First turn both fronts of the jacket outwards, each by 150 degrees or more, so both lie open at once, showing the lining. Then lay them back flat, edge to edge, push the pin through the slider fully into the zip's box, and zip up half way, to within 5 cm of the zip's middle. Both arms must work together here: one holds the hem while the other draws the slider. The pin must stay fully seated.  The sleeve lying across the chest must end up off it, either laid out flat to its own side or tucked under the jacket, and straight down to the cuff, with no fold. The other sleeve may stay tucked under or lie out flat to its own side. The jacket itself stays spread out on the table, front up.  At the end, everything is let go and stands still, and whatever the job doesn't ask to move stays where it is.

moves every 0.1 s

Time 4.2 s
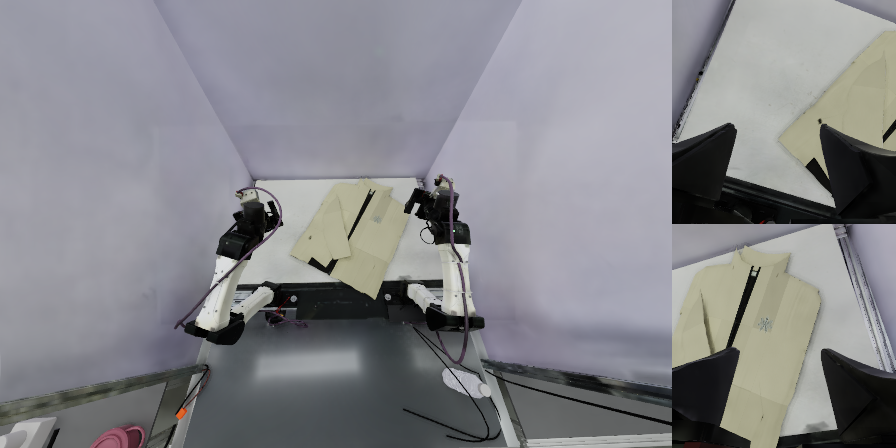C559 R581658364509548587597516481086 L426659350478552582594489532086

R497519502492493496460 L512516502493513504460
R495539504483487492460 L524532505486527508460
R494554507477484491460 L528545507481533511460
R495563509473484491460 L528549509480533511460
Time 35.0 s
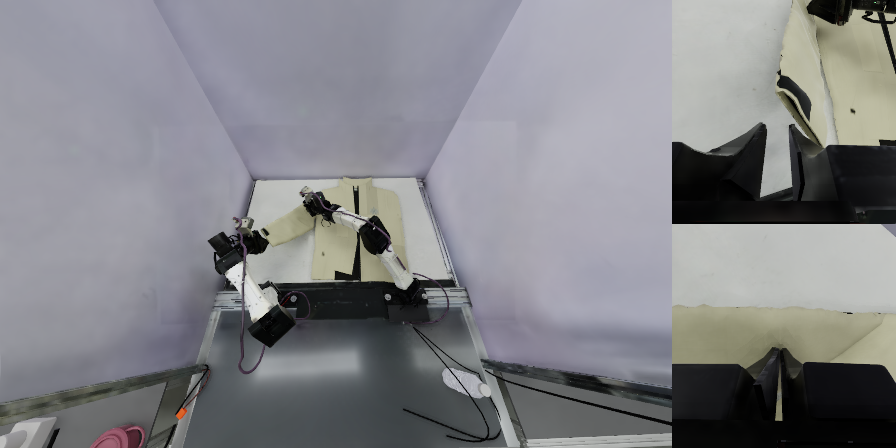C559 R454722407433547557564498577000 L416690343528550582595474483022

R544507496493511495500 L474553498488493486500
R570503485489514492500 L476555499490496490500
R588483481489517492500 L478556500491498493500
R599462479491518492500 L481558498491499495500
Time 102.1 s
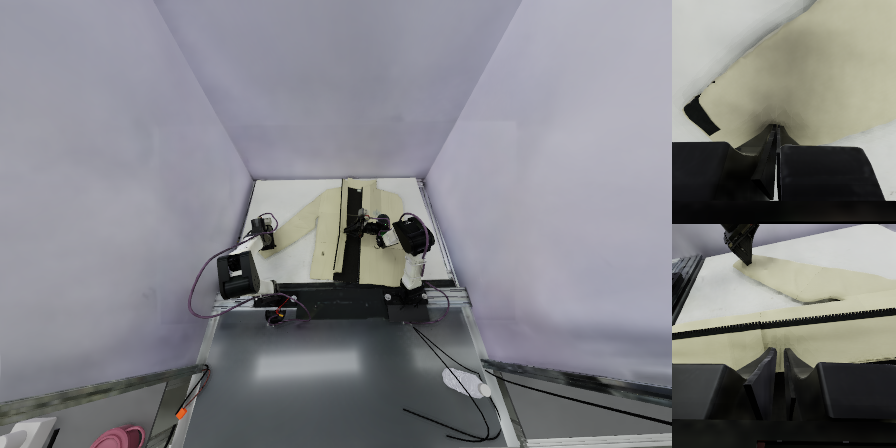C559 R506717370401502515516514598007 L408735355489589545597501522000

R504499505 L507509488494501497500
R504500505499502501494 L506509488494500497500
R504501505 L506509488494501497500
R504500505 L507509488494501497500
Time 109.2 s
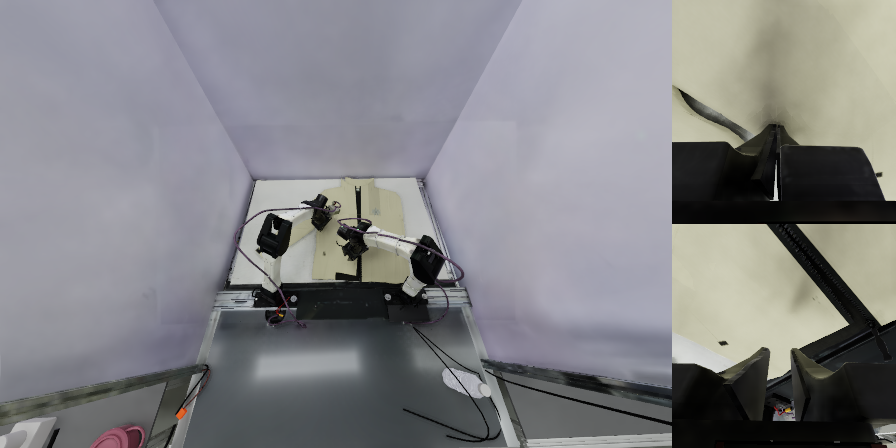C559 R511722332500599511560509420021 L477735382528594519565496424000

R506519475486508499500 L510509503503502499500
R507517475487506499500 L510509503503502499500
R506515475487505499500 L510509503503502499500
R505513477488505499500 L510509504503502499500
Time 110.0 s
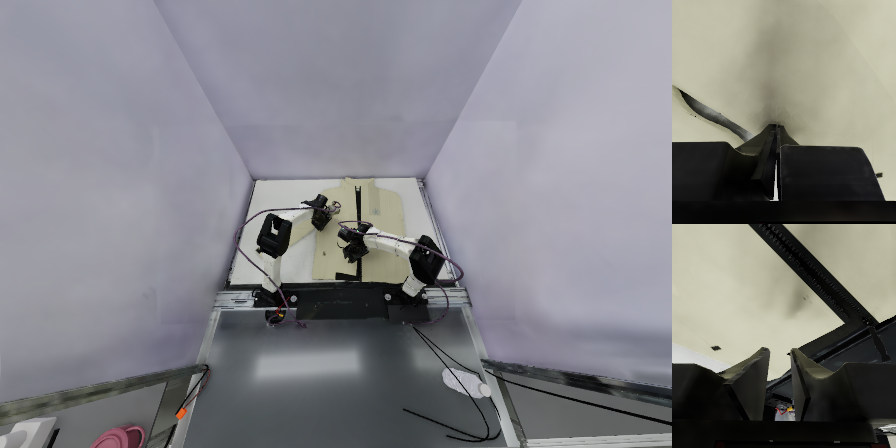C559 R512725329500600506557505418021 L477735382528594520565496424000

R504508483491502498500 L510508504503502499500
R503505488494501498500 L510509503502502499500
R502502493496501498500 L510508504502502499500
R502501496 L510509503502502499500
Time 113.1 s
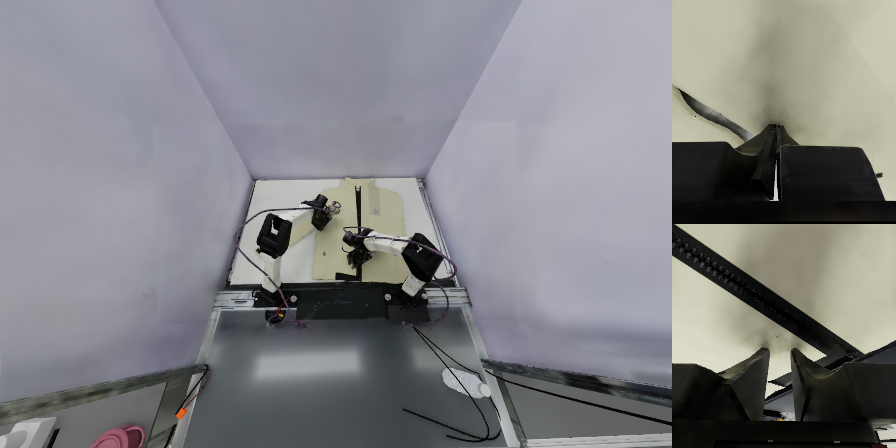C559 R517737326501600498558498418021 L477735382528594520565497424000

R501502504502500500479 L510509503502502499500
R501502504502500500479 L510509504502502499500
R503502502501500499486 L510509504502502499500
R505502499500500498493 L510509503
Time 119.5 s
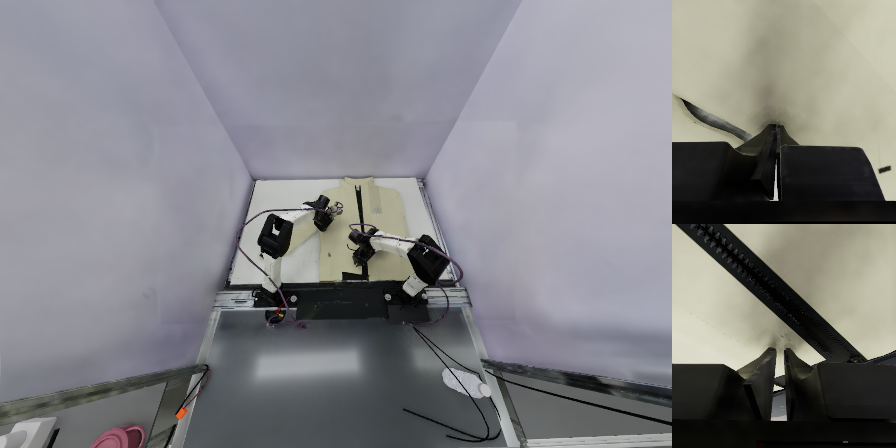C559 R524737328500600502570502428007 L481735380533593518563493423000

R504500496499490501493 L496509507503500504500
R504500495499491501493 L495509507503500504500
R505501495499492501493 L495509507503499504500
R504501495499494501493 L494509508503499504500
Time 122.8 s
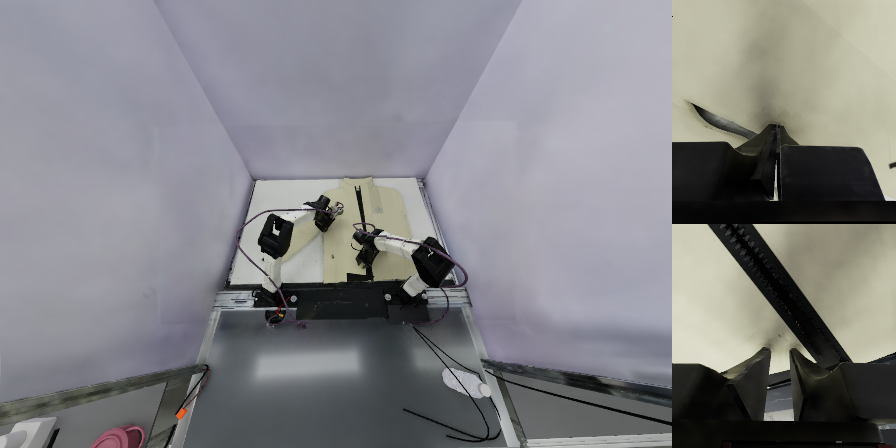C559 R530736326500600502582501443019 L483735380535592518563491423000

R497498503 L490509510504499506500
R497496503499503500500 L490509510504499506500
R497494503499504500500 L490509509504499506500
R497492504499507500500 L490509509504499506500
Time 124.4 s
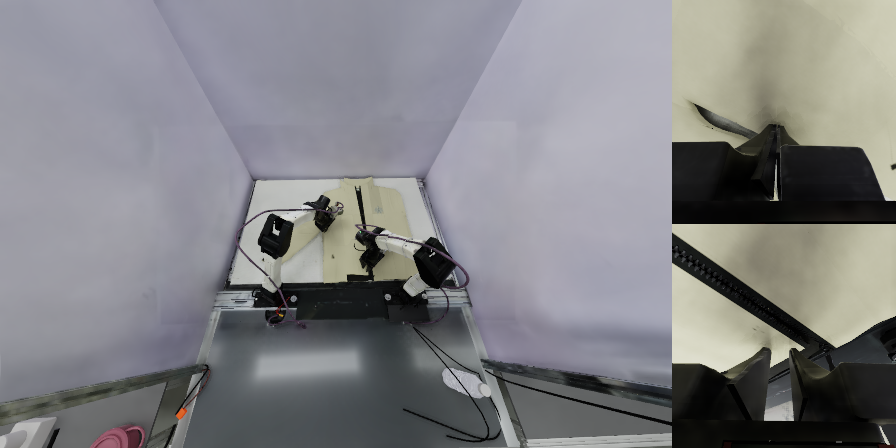C559 R534734321507599491571489430019 L483735380535592518563491423000

R481497526511507507500 L490509509504499506500
R483498523509505506500 L490509509504499506500
R486498519508503505500 L490509509504499506500
R489498516507501504500 L490509509504499506500
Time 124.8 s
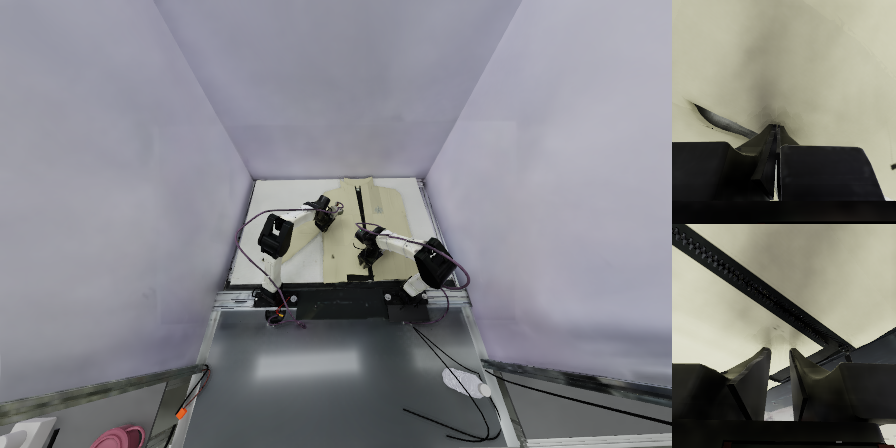C559 R531734325503600497567496426019 L483735380535592518563491423000

R493498511505500502500 L490509509504499506500
R497499506 L490509509504499506500
L490509509504499506500
L490509509504499506500
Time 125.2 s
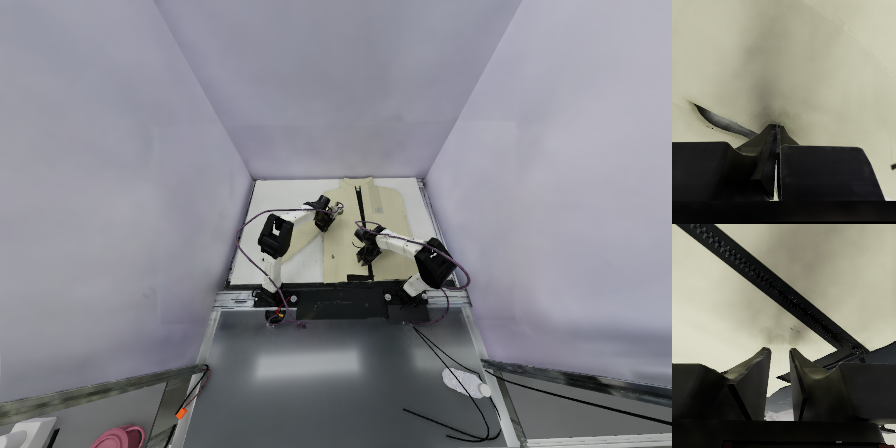C559 R529733328501600501566500425019 L483735380535592518563491423000

R502501497 L490509509504499506500
R501501497 L490509509504499506500
R501501497 L490509509504499506500
R502501497 L490509509504499506500
R502501498 L490509509504499506500
R502501498 L490509509504499506500
R502501498 L490509509504499506500
R502501498 L490509509504499506500
R502501498 L490509509504499506500
R501500498 L490509509504499506500
R503502495498501499500 L490509509504499506500
R505503492497502499500 L490509509504499506500
R506503491497503500500 L490509509504499506500
R507505489497503500500 L490509509504499506500
R505507490498503500500 L490509509504499506500
R502508493 L490509509504499506500
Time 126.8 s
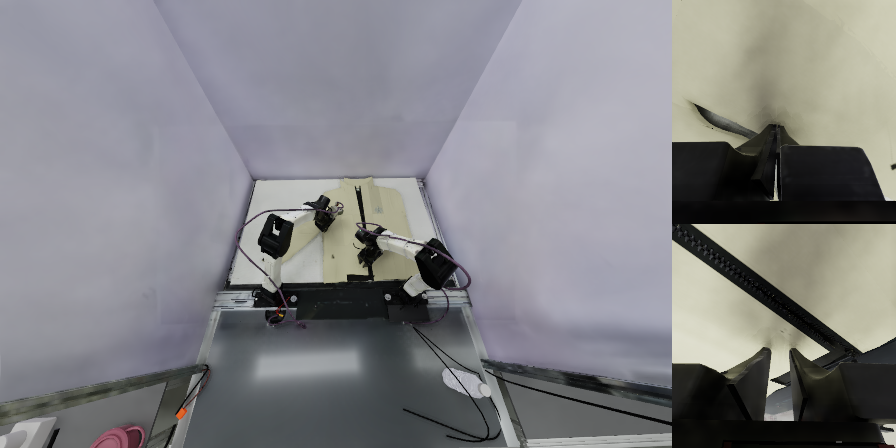C559 R531734326502600500566498425019 L483735380535592518563491423000

R500508496500502502500 L490509509504499506500
R500509497499502502500 L490509509504499506500
R501510496499502501500 L490509509504499506500
R501509496 L490509509504499506500
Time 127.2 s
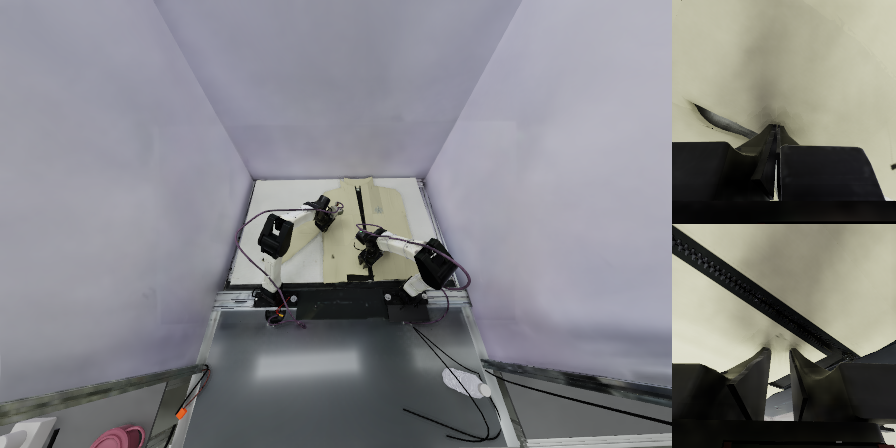C559 R531736326502600499566498425019 L483735380535592518563491423000

R500508496 L490509509504499506500
R500507496 L490509509504499506500
R500505497 L490509509503499506500
R500505497 L490509509504499506500
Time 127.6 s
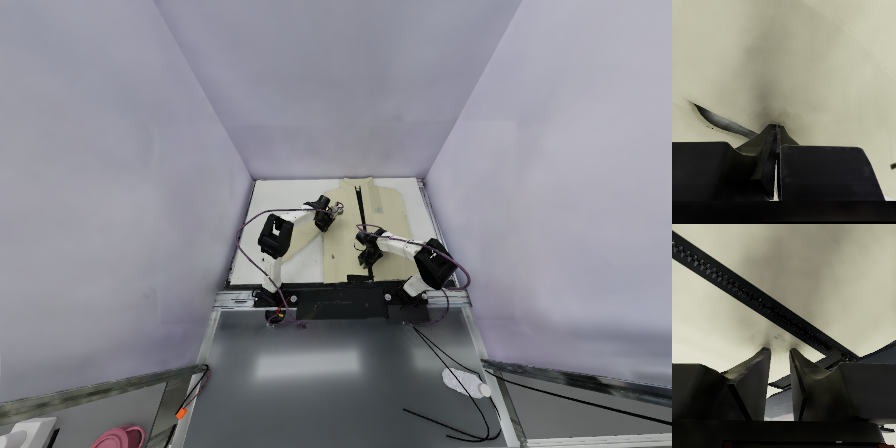C559 R532736326502600499566498425019 L483735380535592518563491423000

R500505497 L490509509504499506500
R500504497 L490509509504499506500
R499503497 L490509509504499506500
R499503498 L490509509503499506500
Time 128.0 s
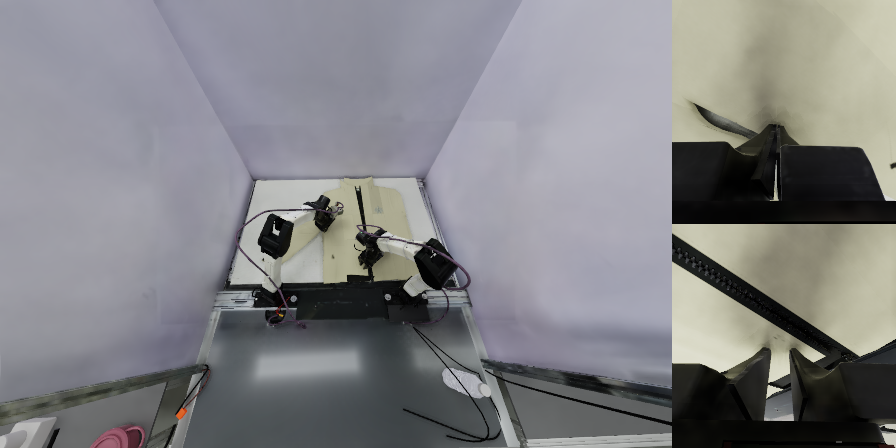C559 R532737325502600500565498424019 L483735380535592518563491423000

R499503497 L490509509503499506500
R500503498 L490509509504499506500
R500503498 L490509509504499506500
R500503498498501500481 L490509509503499506500
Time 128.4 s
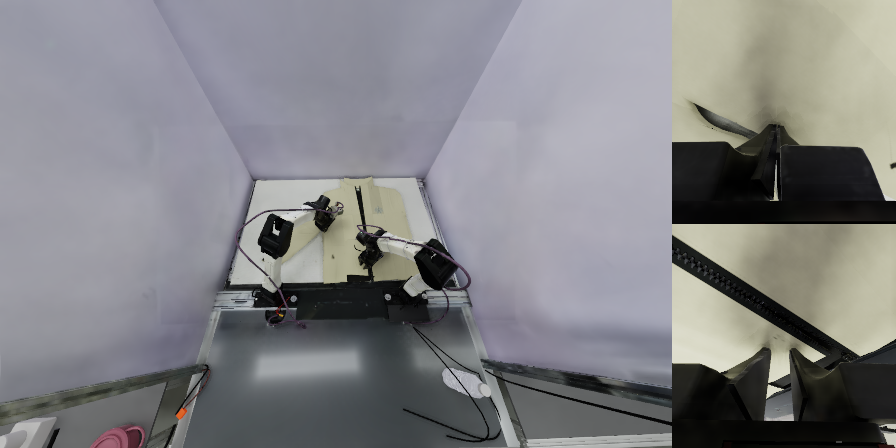C559 R532737326502600500565499424015 L483735380535592518563491423000

R500503498498500500481 L490509509503499506500
R501503497498500499489 L490509509504499506500
R502503496497500499493 L490509509504499506500
R501503496497500499493 L490509509503499506500
R502503496497500499493 L490509509503499506500
R501503496 L490509509503499506500
R501503496 L490509509503499506500
R501503496 L490509509504499506500
R501503496 L490509509504499506500
R502503496 L490509509503499506500
R502503496 L490509509503499506500
R502503496 L490509509504499506500
R501503496 L490509509503499506500
R502501496497499498493 L490509509503499506500
R502500496497499498493 L490509509503499506500
R502499497498498499493 L490509509504499506500
R502499498498497499493 L490509509504499506500
R503499497498497499493 L490509509503499506500
R503499497498496500493 L490509509503499506500
R504499497498496500493 L490509509503499506500
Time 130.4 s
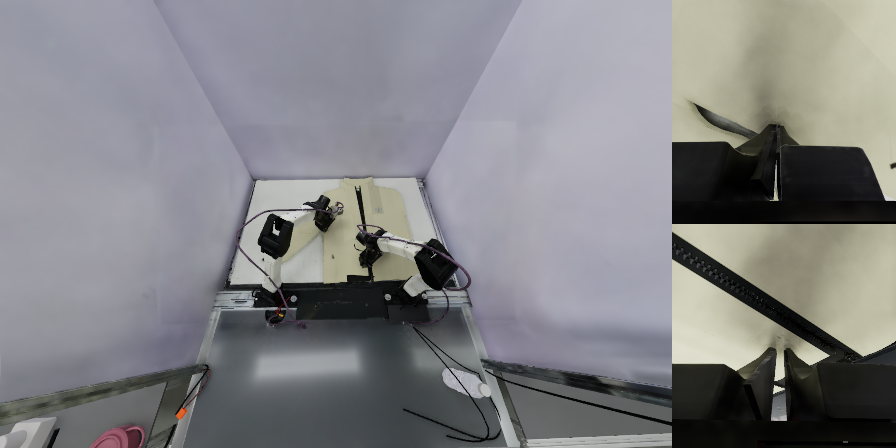C559 R531737326501600500565500424007 L483735380535592518563491423000

R505499497498496500493 L490509509504499506500
R505499496499496500493 L490509509504499506500
R504499496499497499493 L490509509503499506500
R504499496499497499493 L490509509503499506500
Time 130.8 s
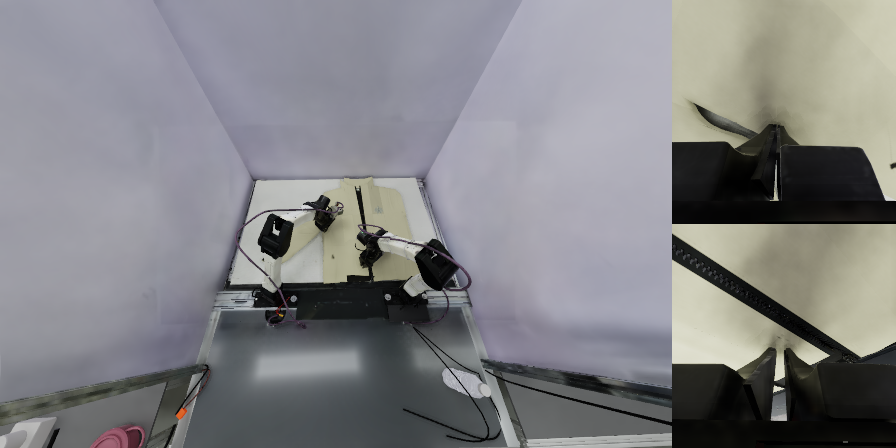C559 R532737326500600500565500424007 L483735380535592518563491423000

R504499497499497499493 L490509509503499506500
R504499497499497499493 L490509509504499506500
R503499497499497499493 L490509509504499506500
R503499497 L490509509503499506500
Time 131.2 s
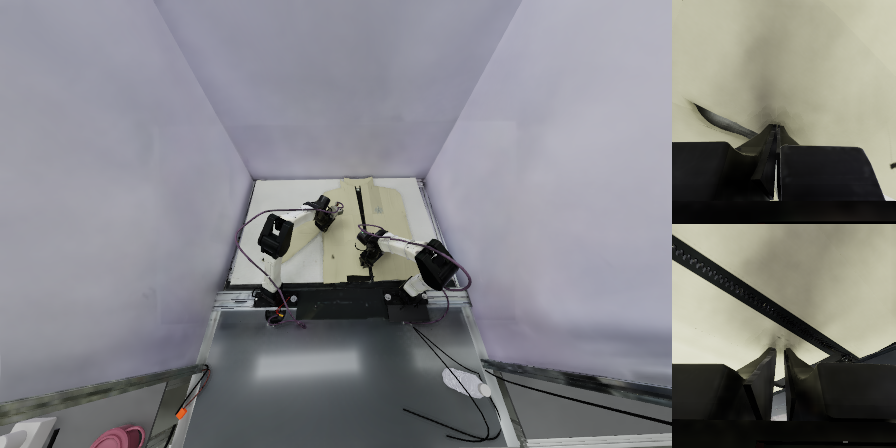C559 R532737326500600500566500425007 L483735380535592518563491423000

R502499497 L490509509503499506500
R502499498 L490509509503499506500
R501499498 L490509509503499506500
L490509509504499506500
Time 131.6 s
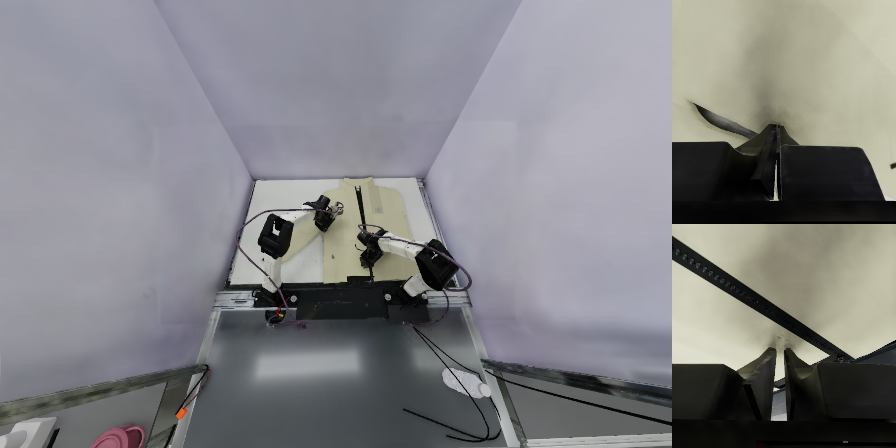C559 R533737325501600499568499426007 L483735380535592518563491423000

L490509509504499506500
L490509509503499506500
L490509509503499506500
R499500497499502500493 L490509509503499506500
R499500495 L490509509503499506500
R500500493 L490509509503499506500
R500500491 L490509509504499506500
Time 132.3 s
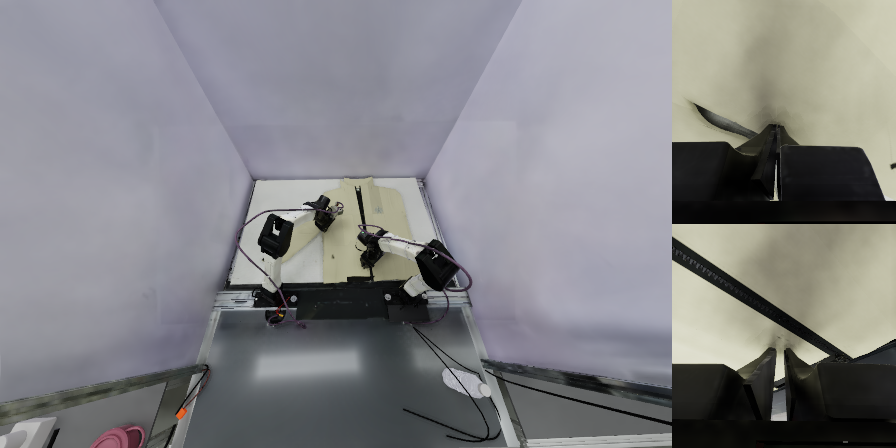C559 R533737324501600499568498427007 L483735380535592518563491423000

R500500489 L490509509503499506500
R500500489 L490509509503499506500
R500501488 L490509509503499506500
R500501488 L490509509503499506500
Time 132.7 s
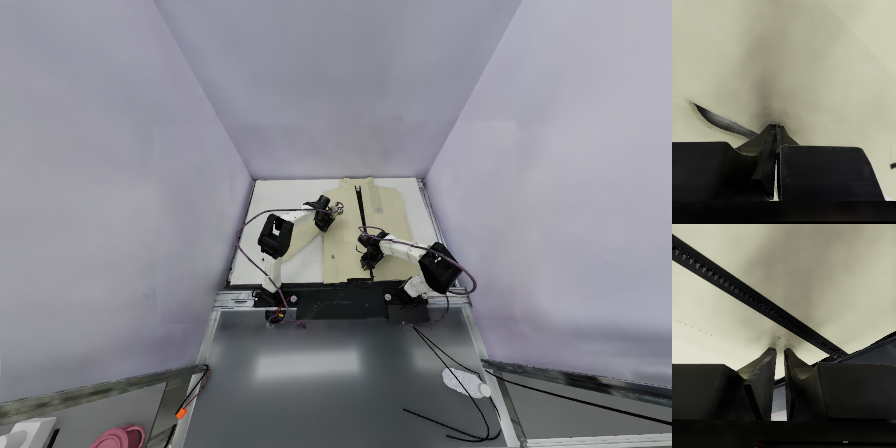C559 R533736322500600499568499426007 L483735380535592518563491423000

R501502487 L490509509503499506500
R501502488 L490509509504499506500
R500501488 L490509509503499506500
R499500490500503500493 L490509509503499506500
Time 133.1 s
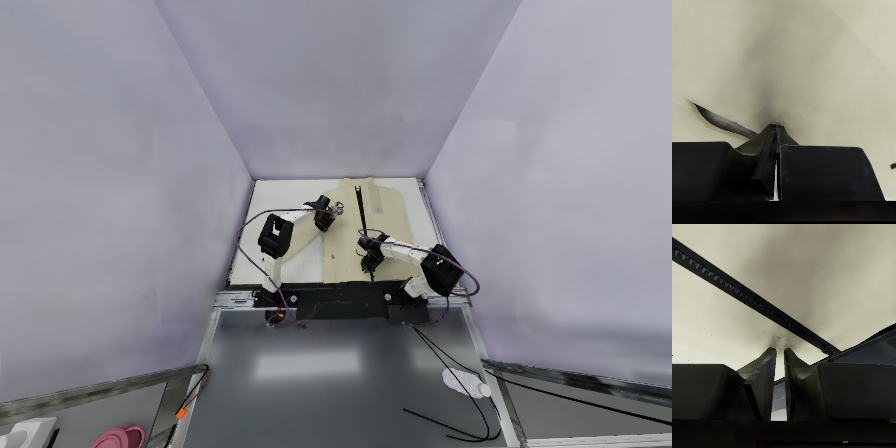C559 R533736319501600499568498427007 L483735380535592518563491423000

R499500490 L490509509503499506500
R499501490500502500493 L490509509503499506500
R500502491 L490509509503499506500
R501503492 L490509509503499506500
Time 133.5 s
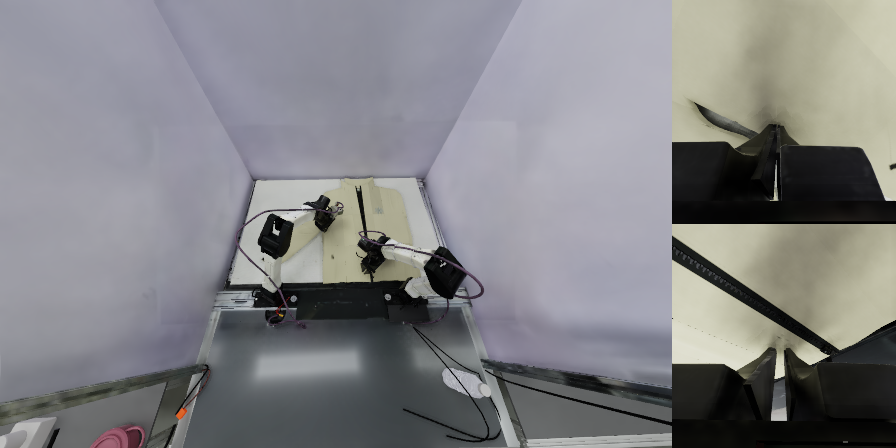C559 R533736318500600500567501426007 L483735380535592518563491423000

R502503493 L490509509503499506500
R502503494 L490509509503499506500
R502503494 L490509509503499506500
R502502494 L490509509503499506500
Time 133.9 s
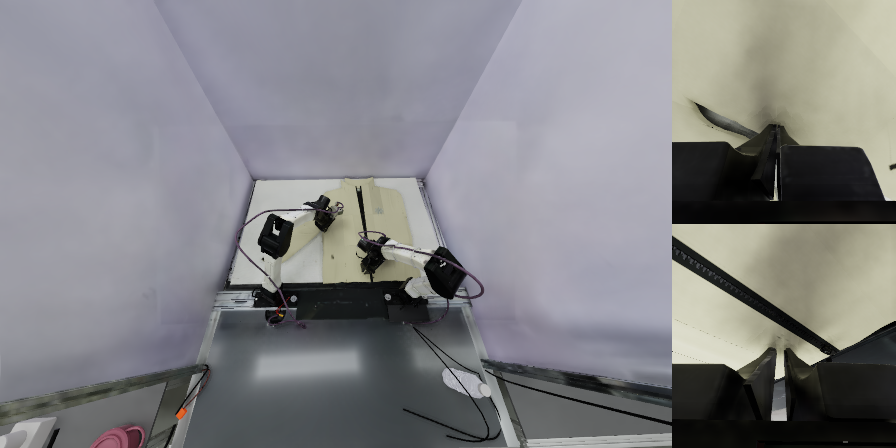C559 R532736318500600501567501426007 L483735380535592518563491423000

R503502495 L490509509503499506500
R503502495 L490509509503499506500
R504501496 L490509509503499506500
R504501496 L490509509503499506500
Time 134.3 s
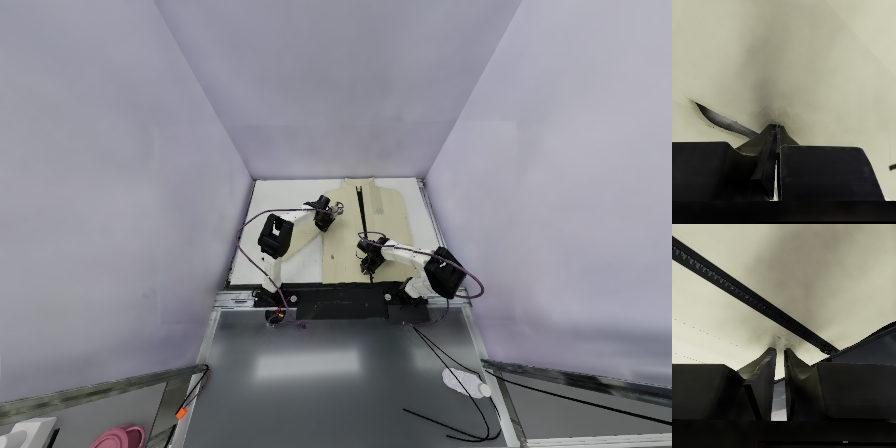C559 R532736317500600501567501425007 L483735380535592518563491423000

R504501496 L490509509503499506500
R504501496 L490509509503499506500
R504501496 L490509509503499506500
R504501496499500498514 L490509509503499506500
R503501496499500498513 L490509509503499506500
R503501497499500498512 L490509509503499506500
R500499500 L490509509503499506500
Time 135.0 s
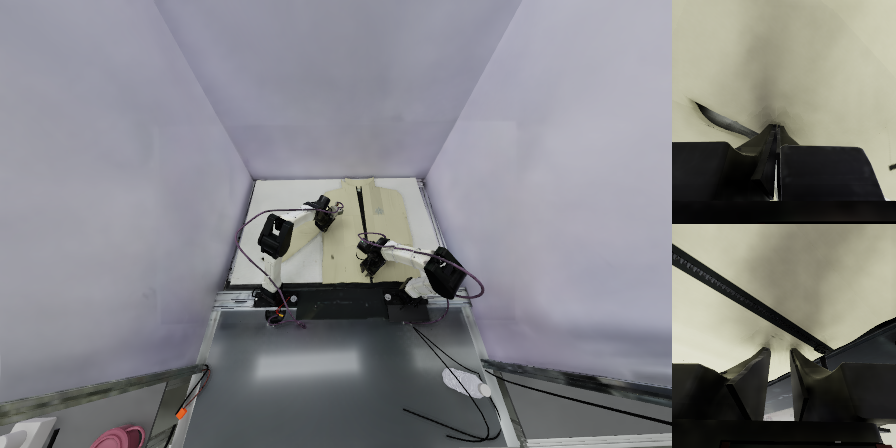C559 R533737316501600500567499425019 L483735380535592518563491423000

L490509509503499506500
L490509509503499506500
L490509509503499506500
L490509509503499506500
L490509509503499506500
L490509509503499506500
L490509509503499506500
L490509509503499506500
L490509509503499506500
L490509509503499506500
R503493497498500498500 L489509507503499507500
R507487493497500497500 L489508506502499507500
R506481494497500497500 L489505504502499507500
R505477495497500498500 L489502502501499508500
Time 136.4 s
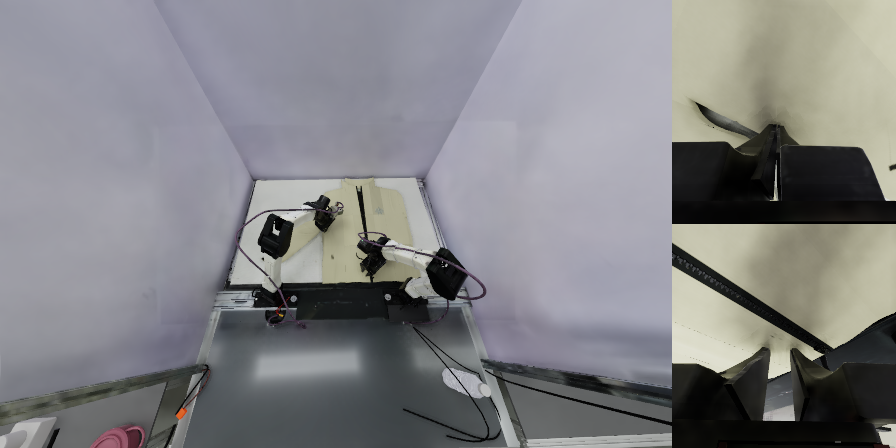C559 R533734316502600500566499425020 L483735380535592518563491423000

R503478494498499498500 L489495500501498508500
R502480494499498499500 L490489498500498508500
R499483492501491502480 L494482500502499507500
R495485492504485506480 L499474503505500506500
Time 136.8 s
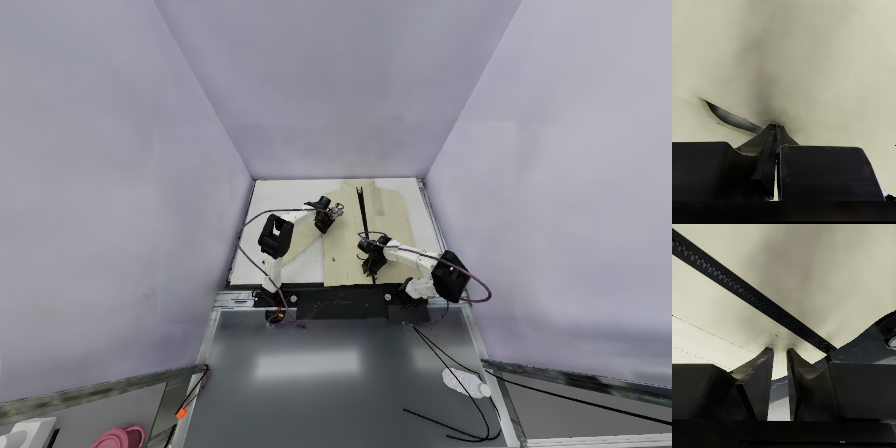C559 R535730313504600498568496427010 L482735376532594513563490423000

R492488490506480509487 L510466506513506502500
R491493486507476510493 L518459511521512499500
R492498482507474511493 L528453503529522495500
R492500480507473511493 L535449495536531493500
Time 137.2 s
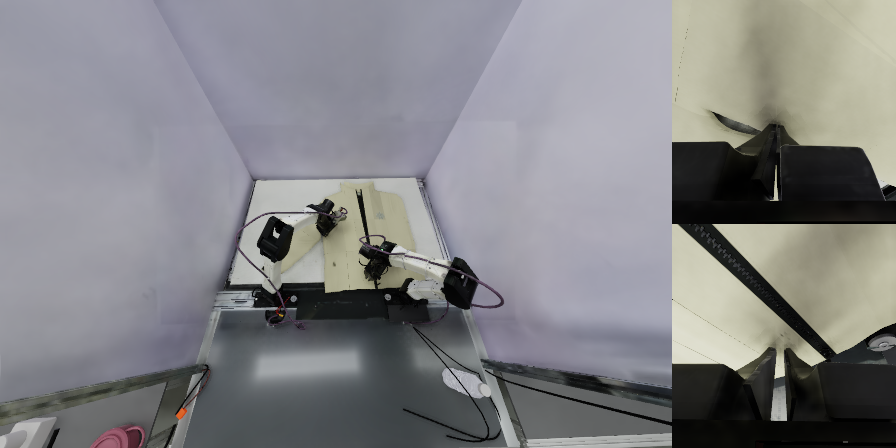C559 R536729307500600502580501440007 L484733370531594514554495416000

R492501480506471511493 L540450483538536491500
R491499483506470512493 L545452474537538490500
R493499488504468511493 L547457467534538490500
R498500484500464507493 L545461463532537491500
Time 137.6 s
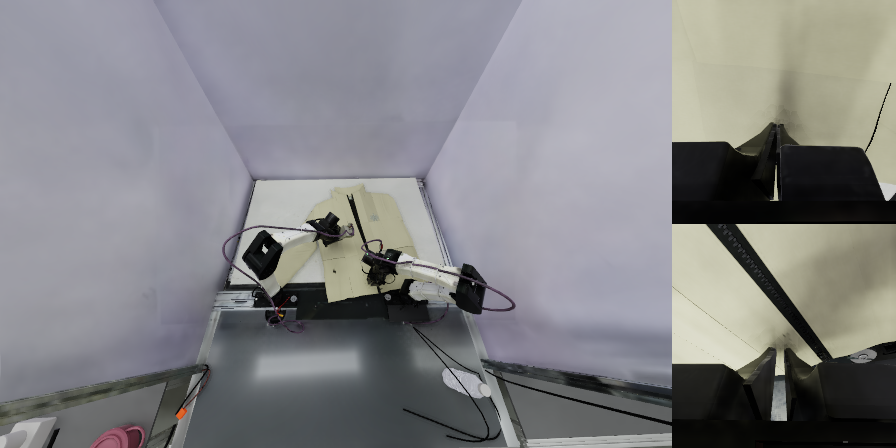C559 R538729302494600508592508461008 L494726356543587522521514403000

R502501482497462504493 L546461463532537491500
R507503480496461502493 L546461462532537490500
R510504480494463501493 L547461464532537488500
R510503480493471500493 L536464482526526489500
